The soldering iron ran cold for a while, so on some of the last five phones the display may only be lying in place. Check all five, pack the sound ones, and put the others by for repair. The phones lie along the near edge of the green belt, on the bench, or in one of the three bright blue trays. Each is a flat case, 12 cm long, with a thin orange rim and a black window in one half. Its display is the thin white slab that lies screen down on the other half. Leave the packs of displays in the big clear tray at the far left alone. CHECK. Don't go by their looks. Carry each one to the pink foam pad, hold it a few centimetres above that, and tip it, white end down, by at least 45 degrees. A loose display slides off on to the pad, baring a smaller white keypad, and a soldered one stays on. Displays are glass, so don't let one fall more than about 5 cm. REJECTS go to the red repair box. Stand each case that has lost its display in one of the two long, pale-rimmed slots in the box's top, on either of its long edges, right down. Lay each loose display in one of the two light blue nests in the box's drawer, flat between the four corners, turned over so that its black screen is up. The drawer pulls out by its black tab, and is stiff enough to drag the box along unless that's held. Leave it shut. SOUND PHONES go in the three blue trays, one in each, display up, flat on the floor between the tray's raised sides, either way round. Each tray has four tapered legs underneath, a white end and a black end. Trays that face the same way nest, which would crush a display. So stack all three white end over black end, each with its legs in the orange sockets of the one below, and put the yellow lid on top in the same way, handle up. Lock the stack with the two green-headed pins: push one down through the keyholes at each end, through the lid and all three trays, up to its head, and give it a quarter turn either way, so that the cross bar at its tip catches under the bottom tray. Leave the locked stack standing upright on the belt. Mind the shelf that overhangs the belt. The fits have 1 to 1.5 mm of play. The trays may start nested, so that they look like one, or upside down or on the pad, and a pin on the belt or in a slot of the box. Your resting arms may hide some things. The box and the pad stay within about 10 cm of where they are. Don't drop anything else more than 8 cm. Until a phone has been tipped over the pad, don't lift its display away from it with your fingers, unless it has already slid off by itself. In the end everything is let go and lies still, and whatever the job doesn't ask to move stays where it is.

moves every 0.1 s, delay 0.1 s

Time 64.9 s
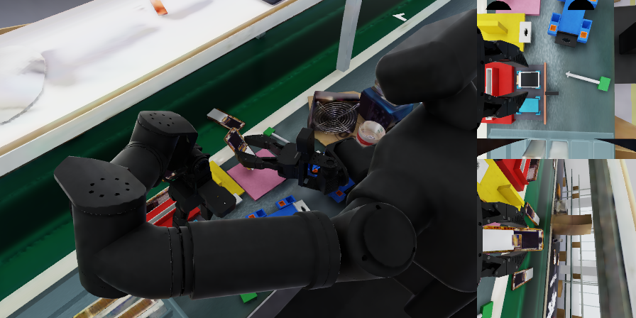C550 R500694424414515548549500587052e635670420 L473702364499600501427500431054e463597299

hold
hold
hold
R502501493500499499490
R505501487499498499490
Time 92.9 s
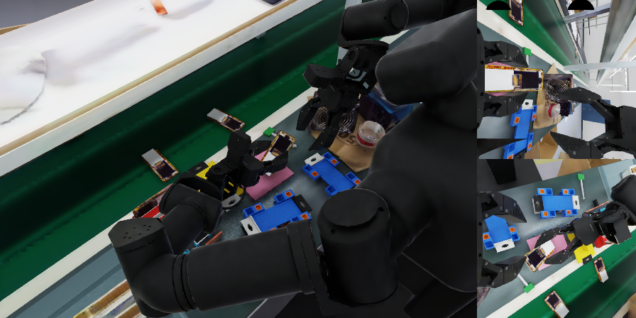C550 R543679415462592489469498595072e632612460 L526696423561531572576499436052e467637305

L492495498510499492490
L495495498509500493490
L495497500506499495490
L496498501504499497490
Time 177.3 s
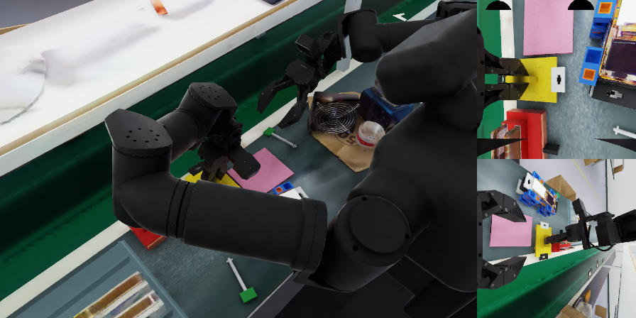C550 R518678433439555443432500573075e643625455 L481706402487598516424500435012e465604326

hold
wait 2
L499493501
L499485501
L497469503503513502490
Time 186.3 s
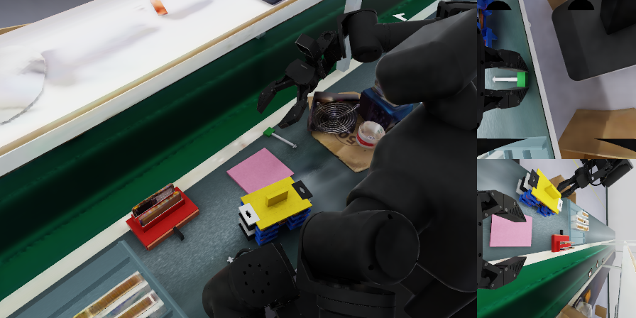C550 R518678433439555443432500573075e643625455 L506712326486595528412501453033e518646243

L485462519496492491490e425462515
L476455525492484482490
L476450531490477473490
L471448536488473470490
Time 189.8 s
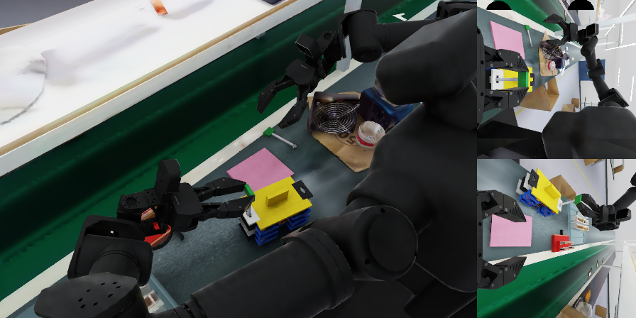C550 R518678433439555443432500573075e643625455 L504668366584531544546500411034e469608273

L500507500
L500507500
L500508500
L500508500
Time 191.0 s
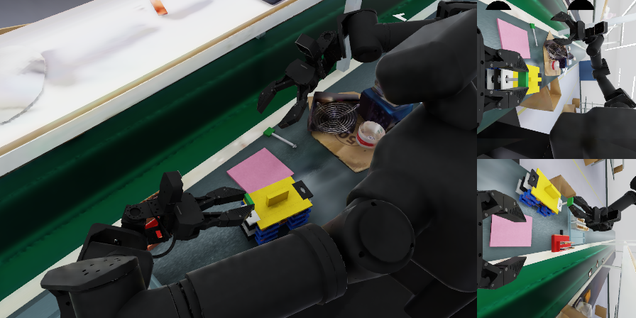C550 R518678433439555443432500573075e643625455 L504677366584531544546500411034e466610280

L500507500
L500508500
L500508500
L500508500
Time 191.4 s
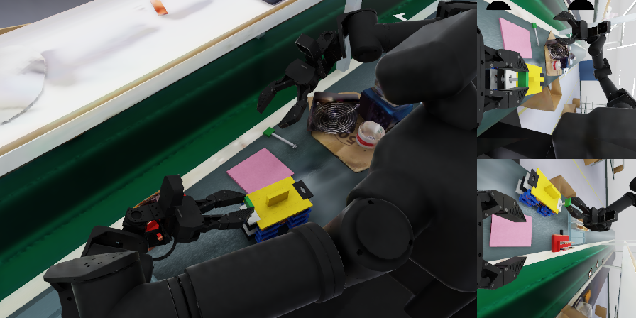C550 R518678433439555443432500573075e643625455 L504680366584531544546500411034e465611282

L500508500
L500507500
L499507500
L499507500
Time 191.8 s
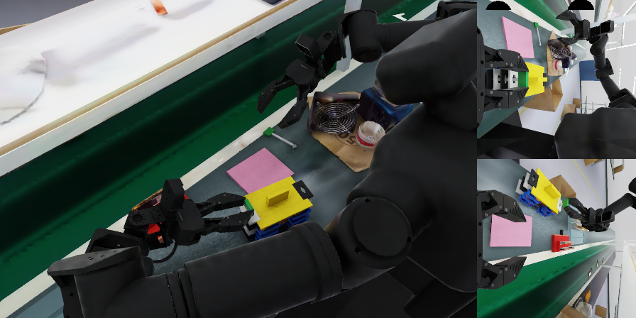C550 R518678433439555443432500573075e643625455 L504682366584531544546500411034e465612284

L500508500
L500507500
L500507500
L500507501
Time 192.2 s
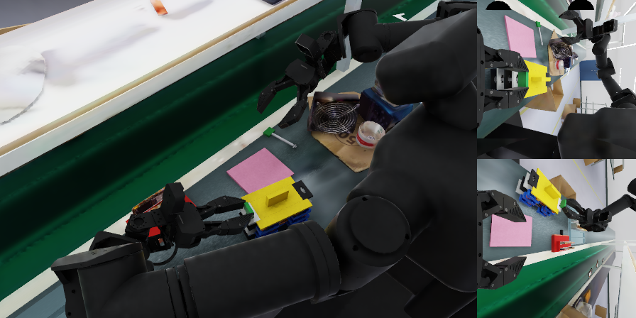C550 R518678433439555443432500573075e643625455 L504685366584531544546500411034e464614286

L500507501
L500505500
L500504499
L500503499
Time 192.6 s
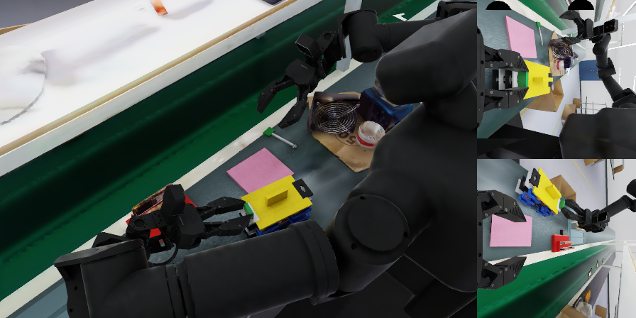C550 R518678433439555443432500573075e643625455 L504687366584531544546501411034e464615287

L500503499
L500503499
L500500500500500500490
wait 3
L500500500500500500514
L500500500500500500512
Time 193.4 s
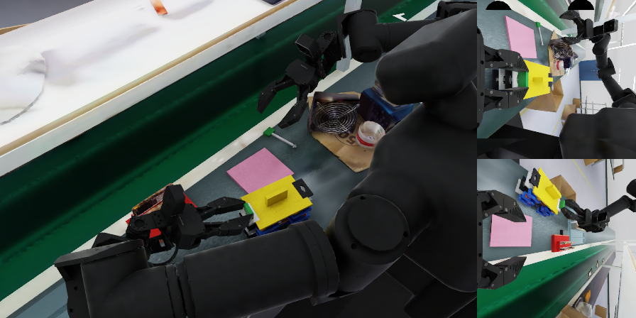C550 R518678433439555443432500573075e643625455 L504687366584531544546501411034e464615287

L500501500500500500509
hold
hold
hold
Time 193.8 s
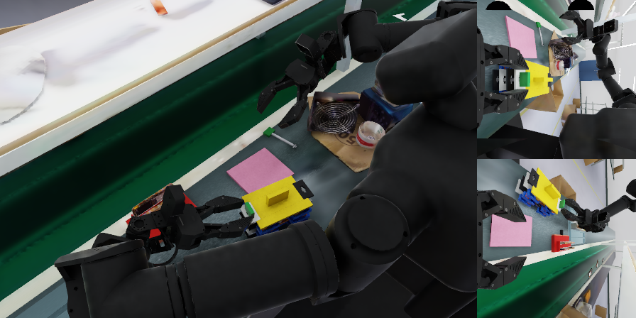C550 R518678433439555443432500573075e643625455 L504687366584531544546501411043e464615287

hold
L500500500498500504500
L500500500496500507500
L500498501493500515500
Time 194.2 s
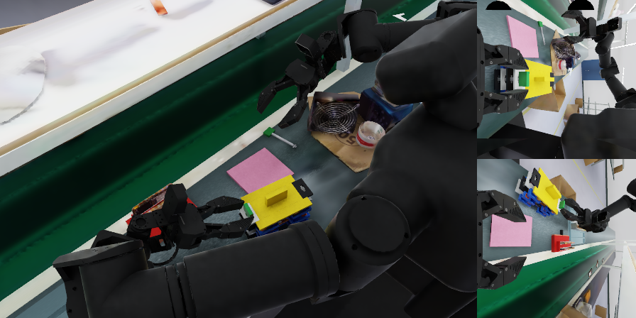C550 R518678433439555443432500573075e643625455 L504688366583535543546500411044e464613286

L501498501490500521500
L502495503488500527500
L502494503486500531500
L503492504485500535500
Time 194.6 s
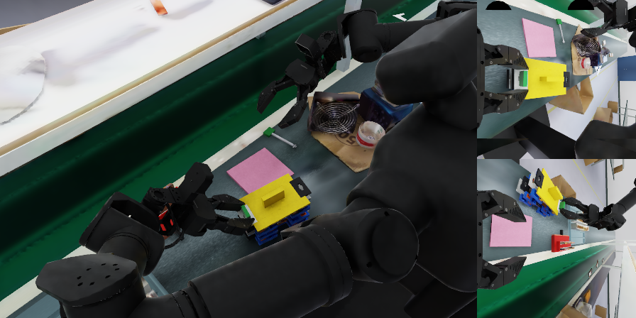C550 R518678433439555443432500573075e643625455 L504690365566567534547498412044e467601277

L504492504484501537500
L506494500484503535500
L506495499485504531500
L505497499489503521500
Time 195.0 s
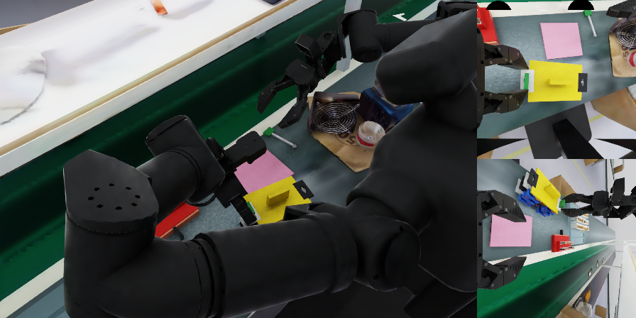C550 R518678433439555443432500573075e643625455 L503688366524596513548500413044e469581289

L504498501493502513500
L502500501497500506476
L501499501500501502476
L501500499500500499482
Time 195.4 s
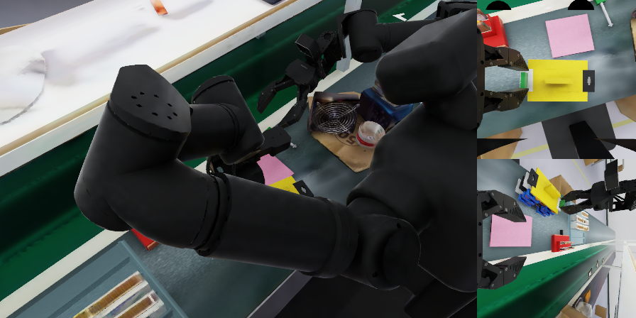C550 R518678433439555443432500573075e643625455 L504688366508600504547500412036e472570305

L501500499500500499487
L501500499500500500487
L501499499500500500487
L501500499500504500490
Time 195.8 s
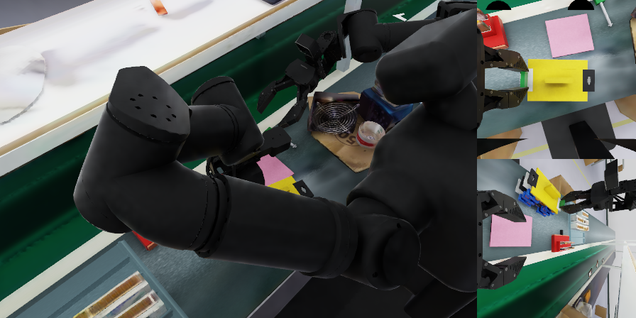C550 R518678433439555443432500573075e643625455 L504688366508600504547500412034e471570305

L500500500500508500490
L500500499500516500490
L501500499499523500490
L501500499499530499490
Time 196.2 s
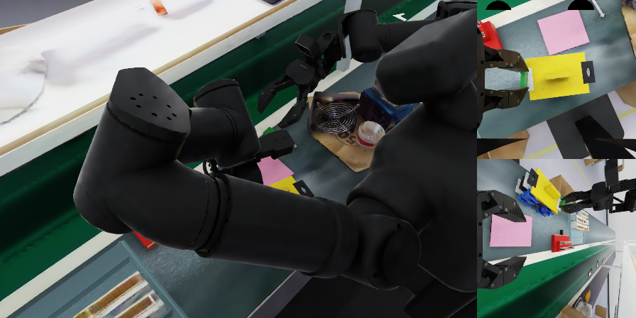C550 R518678433439555443432500573075e643625455 L504688366508600503530500405034e472570305

L500500499500534499490
L499501498500534500490
L500501498499534500490
L500501499499535500490
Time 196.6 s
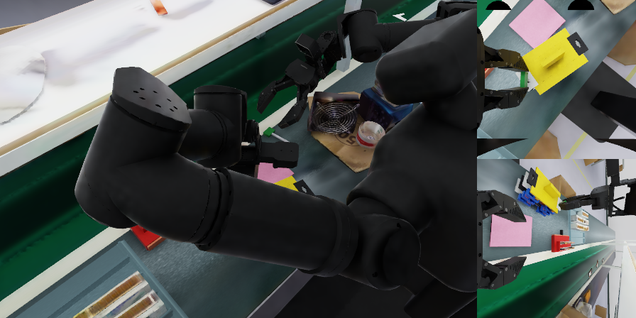C550 R518678433439555443432500573075e643625455 L505687366509600499481500402034e471570307

L499501500500535500490
L499500501500535500490
L499500501500535500490
L499500502500532500490
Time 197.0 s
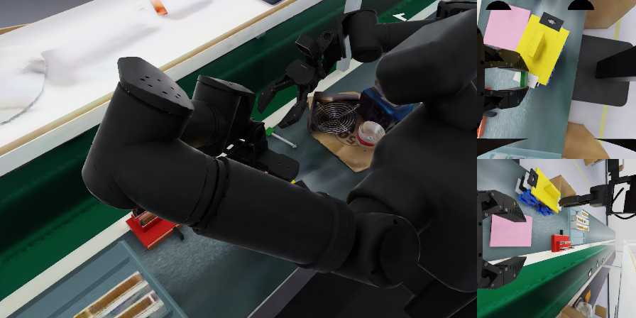C550 R518678433439555443432500573075e643625455 L505688366507600494435500424034e471572314

L499500502500528500490
L499500502500519500490
L500500502500511500490
L500500502500505501490
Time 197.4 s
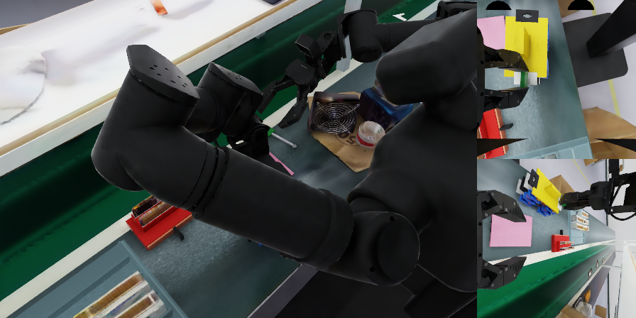C550 R518678433439555443432500573075e643625455 L505688366505600491413500451034e472573319

hold
hold
hold
hold
L500500501500500500514
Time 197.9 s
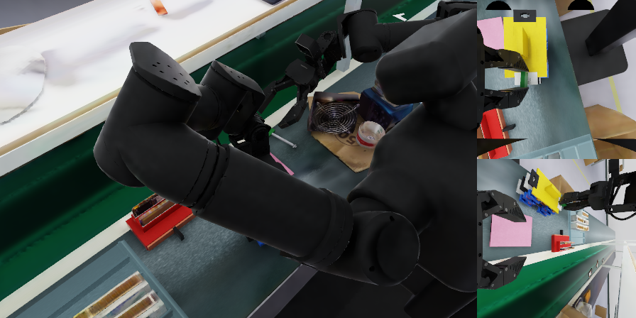C550 R518678433439555443432500573075e643625455 L505688366504600491412499453034e472573321

L500500500500500500513
L500500500500500500510
hold
hold
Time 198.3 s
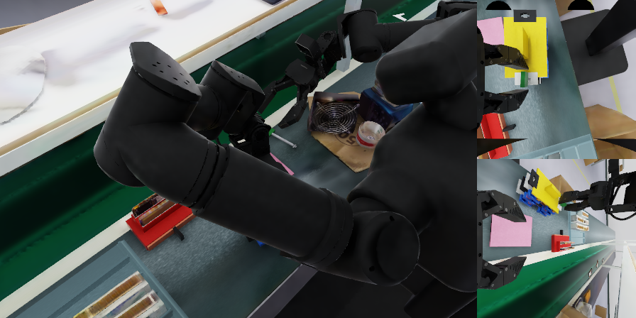C550 R518678433439555443432500573075e643625455 L505688366504600491412499453044e472573321

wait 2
L500496500
L500492500
L500482501
L499474502
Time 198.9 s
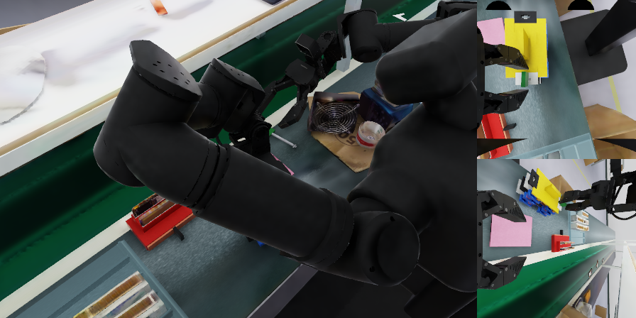C550 R518678433439555443432500573075e644625454 L505686366504599491412499453045e472572320

R504509506500507497500 L498475504
R508518512500514494500 L498480503
R512522515500526488489 L499489501
R512522515500535484489 L499496501
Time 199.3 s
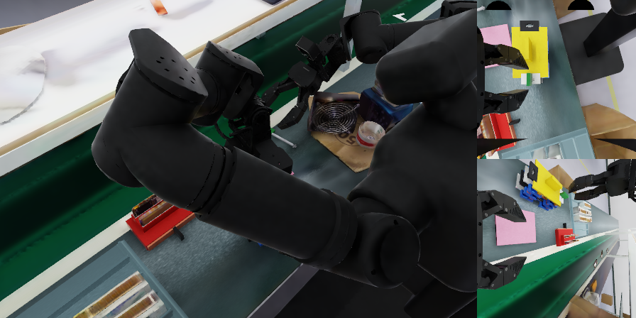C550 R520683437434559454445504584074e646624454 L505677366504600491412499453045e474568317

R512518511500534484479
R511517511500532485485
R510516511501531486479
R509516509500529486485
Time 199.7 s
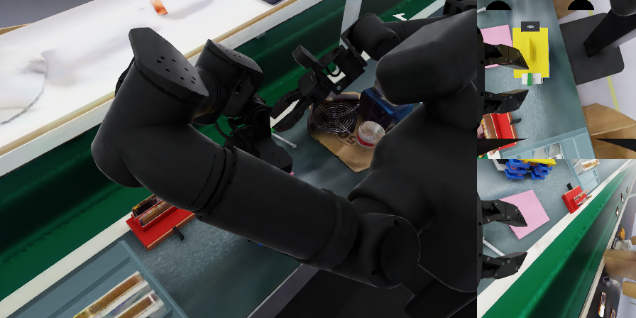C550 R525691444434575490496510599054e647623454 L505677366504600491412499453045e474568317

R508517509500530486479e475526500
R508519512500532486485e471532497
R507522508499531486490
R506523507498529487500
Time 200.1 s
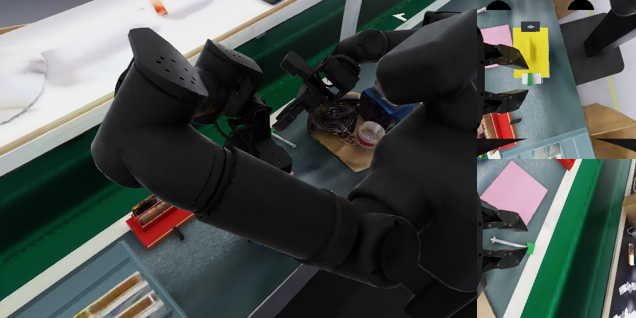C550 R529698449453587518542504591033e638632453 L505677367504600491412499453045e474568317

R503520503499518492500
R502519500499508497500
R503511501
R502505501
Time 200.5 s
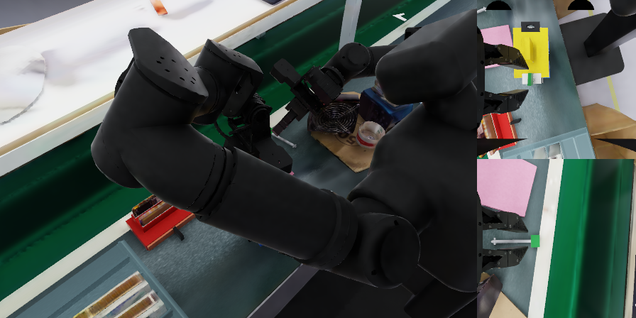C550 R530705451467591526562500579030e631639452 L505677367504600491412499453045e474568317

hold
hold
R500503501
R500506501
R501514502
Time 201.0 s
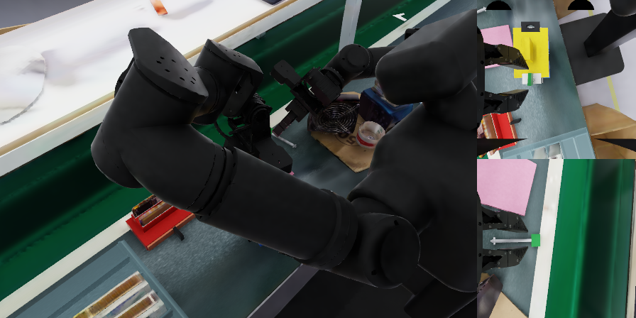C550 R530706451467591526562500579030e631639451 L505677367504600491412499453045e474568317

R501520503
R501517502
R500511501
R499505500500500500470
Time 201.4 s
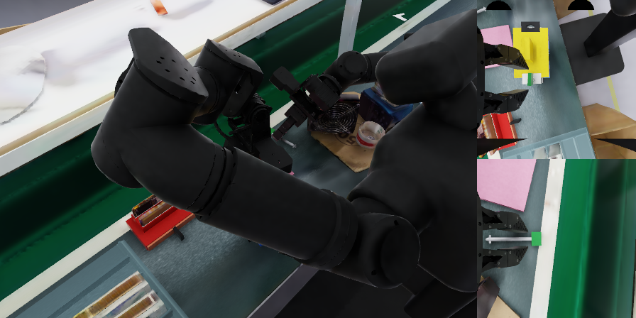C550 R530712452467591526562500579030e631641451 L505677367504600491412499453045e474568317

R501503500500500499470
R500501500500500500479
R501501500500500500494
R501501500500500500494
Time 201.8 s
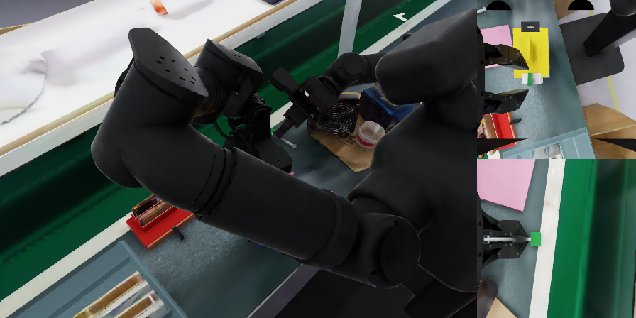C550 R530713452467591526562500578007e630641451 L505677367504600491412499453045e474568317

R501501500500500499494
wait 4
R501495498 L503498506500501498500
R501489497 L505496512500502497500
R498477487501490506494 L509494521501505487500
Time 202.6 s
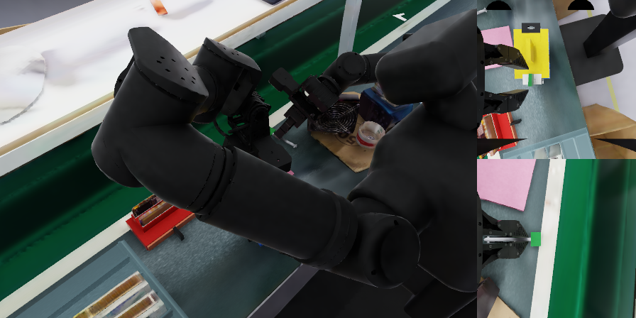C550 R531712452468591526562499578007e631640451 L505676368505599491411501454045e474569318

R496468480503481511494 L512492527502508478500
R498466476506473515494 L508492530504505476500
R498469471506467518494 L508491529505502476500
R502471469506466518494 L508490529507499478493
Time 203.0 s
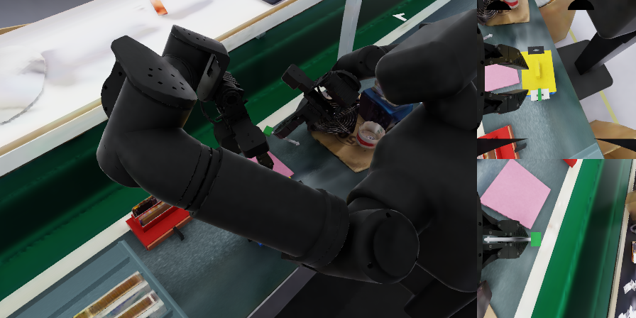C550 R529701443446583516535504594007e641634452 L510672377533594493412529463045e470578323

R503472467506466518494 L508491530508497480493
R502473466506466519494 L510490529511494482491
R503476465506466518494 L510491528513492484494
R504479465506465518494 L511492527516489486495
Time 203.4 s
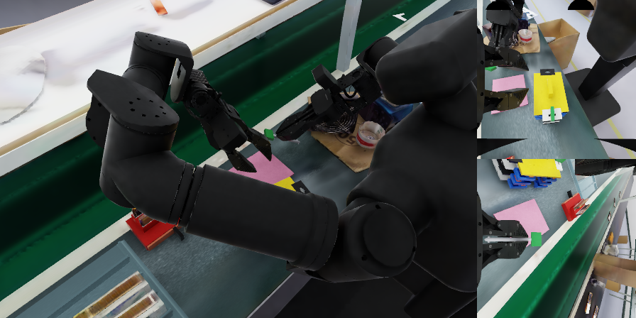C550 R528690429424564488484498599007e657623449 L513668389557581509425556464037e466590322

R502478467506465518494 L513494527518488488500
R503480472505471515494 L516497521516490492500
R500478473504475514494 L518500518514492495500
R498481478502485509494 L515502511508497497500
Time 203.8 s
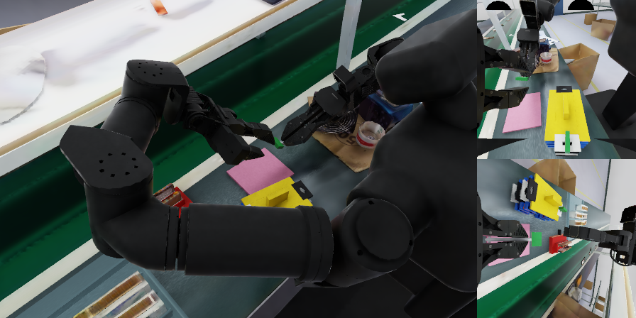C550 R529681416424547456443483580007e662620447 L517666400564568536440573469034e462598310

R498486486501494504494e500505498 L511504505
R499490492e502503498 L506503504
R499495496 L503502502
R499498499
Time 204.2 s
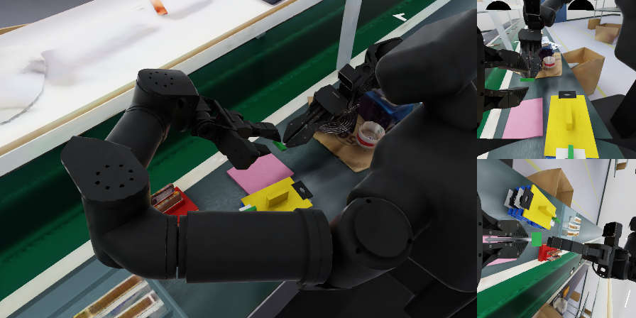C550 R529677411426543449437479574007e661622447 L520667402564565540441576471034e462601309

R499497499
R499497499
R499498499
R499498499
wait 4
L501501501
L502503502
L506506503499499500500
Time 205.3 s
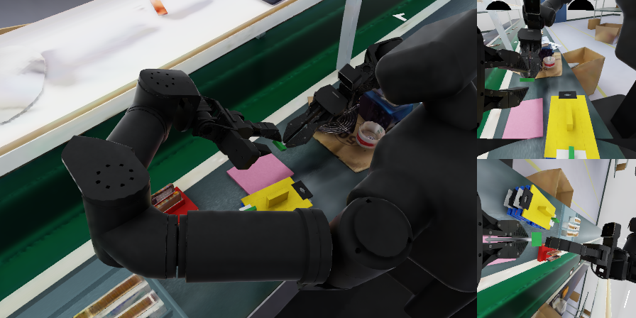C550 R529676411426543449436478574007e661622447 L520667403564565540441576471034e462601309

L510509505499499501500
L512511504
L511513503498500501500
L507510502
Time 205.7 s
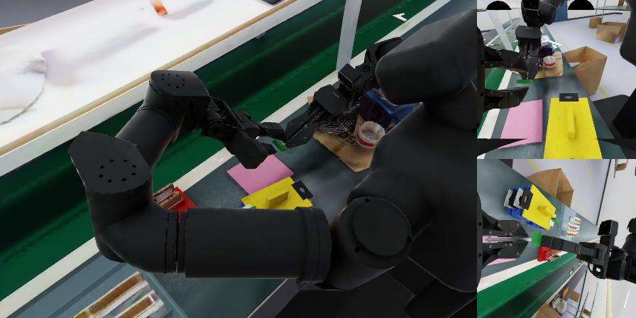C550 R529676411426543449436478574007e661622447 L524670405563566541441575471034e462602311

L505507501
L502504500499499500467
L501503499499500500467
L500502498499500500476
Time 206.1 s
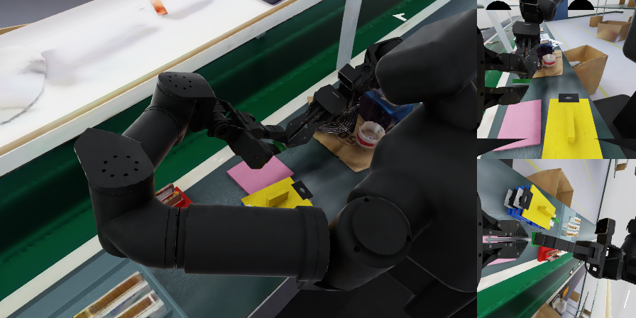C550 R529676411426543449436478574007e661622447 L526672406563567540441574470017e462602313

L501499499500500499492
L501499499500500499493
L501499499500500499492
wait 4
R500500500500500500524
R500500500500500500524
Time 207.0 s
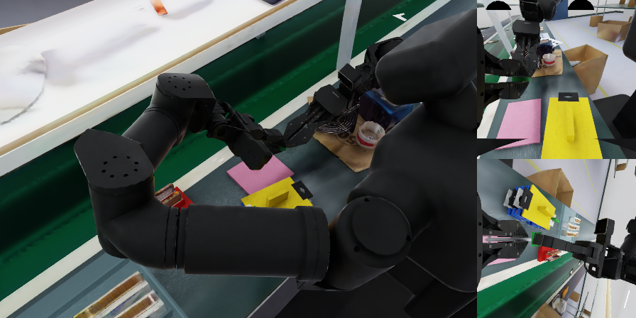C550 R529676411426543449436478574008e661622447 L526673406563566540441575469009e462602313

R500500500500501500520
R500501500500501500508 L498502501
R501501500 L498502501
L498501500
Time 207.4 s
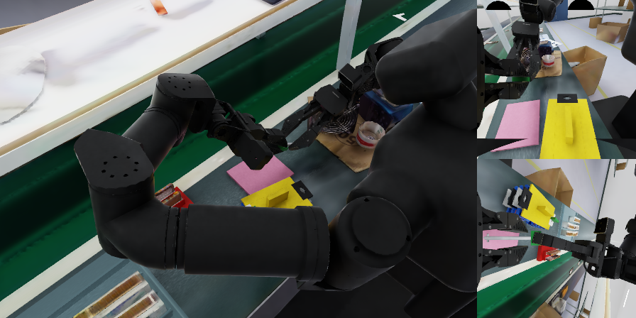C550 R529676410425543449437478574029e661622447 L526672405564566540441575469009e462602313

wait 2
R503499502
R506497504
R511493507 L501498497500499502492
R514491509 L504495493499499503492
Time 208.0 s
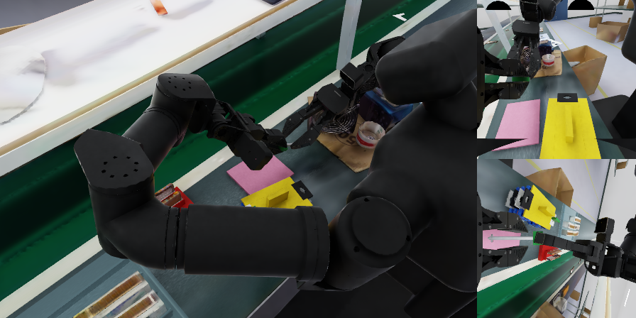C550 R531676412425543449437478575029e662620447 L526673405563567540441574469009e462602312

R509494507 L511481480492494517492
R503497503 L508484483492494517492
L516472474491494523492
L516476466476494528492
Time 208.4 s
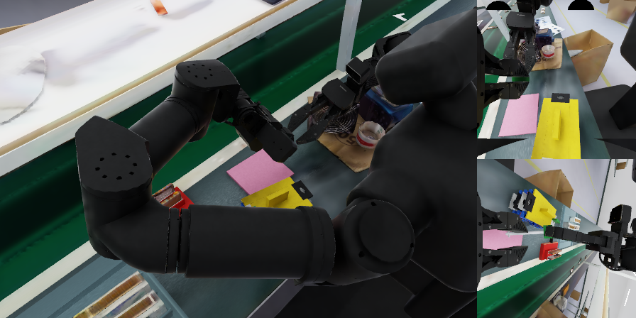C550 R533674414425543449437478575029e664617446 L528667400544582537431557456009e464593311

L531469457466503527492
L522485472467509519492
L517496484470513511492
L511507492480510504492
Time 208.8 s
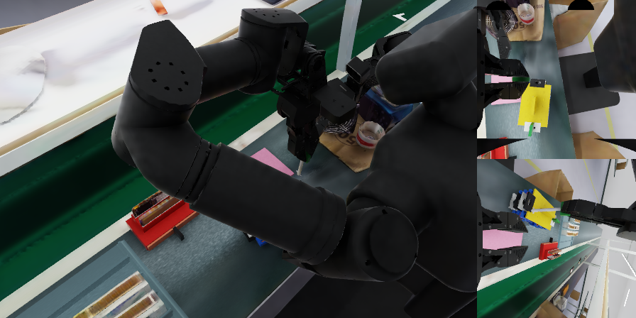C550 R533674414425543449437478575029e665617446 L537660385515599493417509445009e473577330

L508513496490506501492
L503509497495502500492
L502503498
hold
